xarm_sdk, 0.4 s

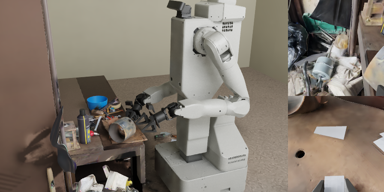R 426 -91 19, 68 58 -45, 60 -79 -12, 20. L 451 236 137, 94 0 -35, 0 -100 1, 90. Camera 961 1703 882, -32 -88 -34, -94 34 0
right.set_servo_cartesian([425.9, -90.6, 18.7, -165.7, -62.3, 24.4])
right.set_gripper_position(193)
left.set_servo_cartesian([451.1, 236.3, 136.9, 178.9, -69.4, 0.8])
left.set_gripper_position(846)

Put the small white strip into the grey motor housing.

right.set_servo_cartesian([425.1, -91.1, 15.7, -166.1, -61.8, 24.6])
right.set_gripper_position(131)
left.set_servo_cartesian([450.5, 237.0, 134.9, 178.9, -69.3, 0.8])
